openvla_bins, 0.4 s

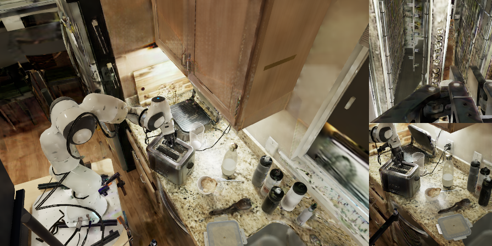R -67 133 1429, 18 74 65, 53 -63 57, 14. Camera 1340, 0 -67 -74

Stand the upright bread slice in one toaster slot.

129 112 107 129 127 127 42
